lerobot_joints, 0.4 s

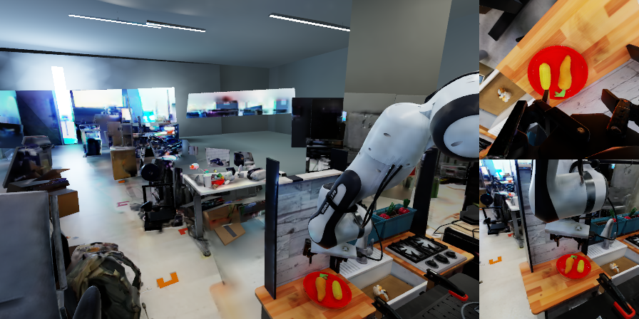R joints 46 47 -27 -118 36 165 31, 576 123 260, 17 -12 -98, 61 79 1, 88. Camera 12 705 841, 89 -38 -23, -39 -92 0
{"j1.pos": 46.2, "j2.pos": 47.3, "j3.pos": -27.3, "j4.pos": -118.2, "j5.pos": 35.7, "j6.pos": 165.0, "j7.pos": 30.9, "grip.pos": 100}

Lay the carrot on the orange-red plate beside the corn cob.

{"j1.pos": 47.3, "j2.pos": 46.7, "j3.pos": -28.3, "j4.pos": -118.8, "j5.pos": 34.2, "j6.pos": 164.0, "j7.pos": 33.0, "grip.pos": 100}
